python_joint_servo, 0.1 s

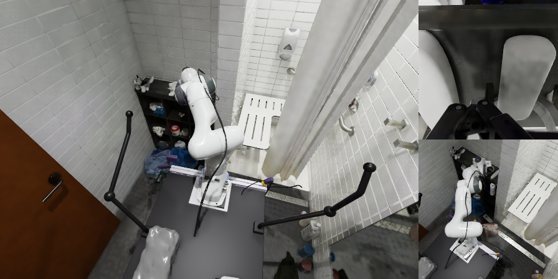R joints 37 65 -17 -69 -1 157 38, 784 335 480, 47 -2 -88, 9 100 3, 65. Camera -521 -84 1424, 64 15 -75, 22 -97 0
arm.servo_j([0.639, 1.135, -0.299, -1.196, -0.016, 2.735, 0.671])
arm.gripper.move(0.065)

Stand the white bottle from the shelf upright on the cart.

arm.servo_j([0.705, 0.955, -0.330, -1.420, -0.027, 2.760, 0.679])
arm.gripper.move(0.064)
